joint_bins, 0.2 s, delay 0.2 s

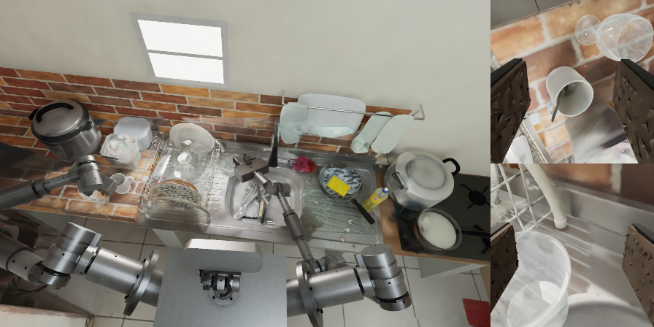R joints 123 -116 -86 -60 29 24 -27, 627 4 119, 74 52 -43, 52 -85 -11, 56. L joints 75 32 -71 -132 -62 100 140, 322 546 316, 13 32 -94, 32 88 34, 43. Camera -124 -40 1328, 51 1 -86, 6 -100 3

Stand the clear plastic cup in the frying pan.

144 134 117 164 157 104 114 184 128 128 128 128 128 128 128 144
